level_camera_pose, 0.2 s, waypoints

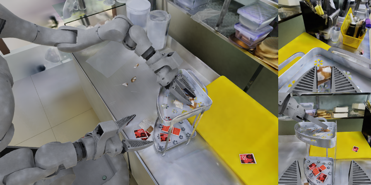R 12 665 359, 78 38 50, 53 3 -85, 119. L 212 643 491, 69 57 -45, -54 -1 -84, 34. Camera 983, 0 78 63, 100 0 0
R503666340578538550553503415119 L553661373569557455446499416034

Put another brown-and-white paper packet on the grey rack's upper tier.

L555660372569557456446500416044
